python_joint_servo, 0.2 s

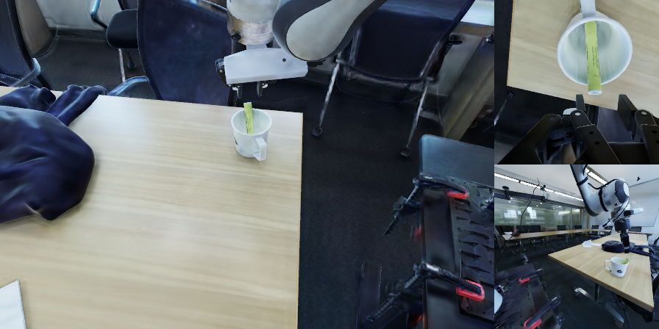R joints -9 22 -3 -118 -24 147 70, 611 -157 158, 11 -26 -96, 89 45 -2, 41. Camera 440 391 564, 20 -63 -75, -95 -31 1
arm.servo_j([-0.160, 0.385, -0.045, -2.062, -0.418, 2.572, 1.222])
arm.gripper.move(0.041)

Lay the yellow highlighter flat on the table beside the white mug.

arm.servo_j([-0.050, 0.430, -0.170, -2.121, -0.658, 2.739, 1.434])
arm.gripper.move(0.040)
